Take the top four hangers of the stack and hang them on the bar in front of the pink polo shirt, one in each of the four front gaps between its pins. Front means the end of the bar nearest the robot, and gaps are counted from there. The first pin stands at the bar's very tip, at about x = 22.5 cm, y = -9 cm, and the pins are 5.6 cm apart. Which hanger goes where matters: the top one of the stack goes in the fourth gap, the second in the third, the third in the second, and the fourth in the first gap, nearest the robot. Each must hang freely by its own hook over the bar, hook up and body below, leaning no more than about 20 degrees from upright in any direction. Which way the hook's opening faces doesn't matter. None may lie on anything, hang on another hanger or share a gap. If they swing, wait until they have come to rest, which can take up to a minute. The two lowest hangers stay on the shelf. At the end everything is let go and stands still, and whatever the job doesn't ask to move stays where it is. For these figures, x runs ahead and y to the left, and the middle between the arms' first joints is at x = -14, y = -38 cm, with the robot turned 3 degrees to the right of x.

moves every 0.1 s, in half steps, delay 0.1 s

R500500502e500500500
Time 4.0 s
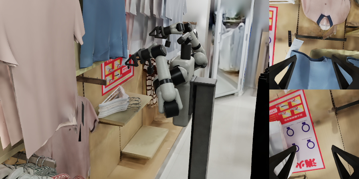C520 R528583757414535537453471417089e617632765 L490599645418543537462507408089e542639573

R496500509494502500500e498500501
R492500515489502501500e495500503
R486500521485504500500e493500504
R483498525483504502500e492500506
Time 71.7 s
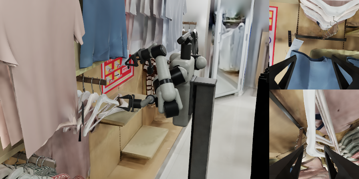C520 R472665655401497511492588454051e567680712 L490599645418543537462507408089e542639573

hold
hold
hold
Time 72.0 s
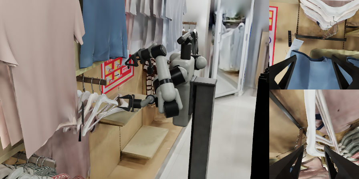C520 R472665655401497511492588454051e567680712 L490599645418543537462507408089e542639573

hold
hold
hold
hold
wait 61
done
